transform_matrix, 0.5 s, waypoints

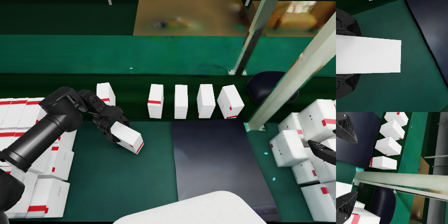R 372 -452 340, 76 28 -59, 36 -93 1, 92. L 467 224 94, -20 -38 -91, -88 47 0, 59. Camera 152 17 856, 50 0 -87, 1 -100 0
right matrix: 0.548 0.358 0.756 0.372 0.217 -0.934 0.285 -0.452 0.808 0.008 -0.590 0.340; gripper: 0.092
left matrix: -0.425 -0.884 -0.198 0.467 -0.800 0.468 -0.376 0.224 0.425 -0.002 -0.905 0.094; gripper: 0.059

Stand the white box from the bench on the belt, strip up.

left matrix: -0.449 -0.884 -0.130 0.465 -0.852 0.467 -0.235 0.221 0.268 0.006 -0.963 0.093; gripper: 0.092
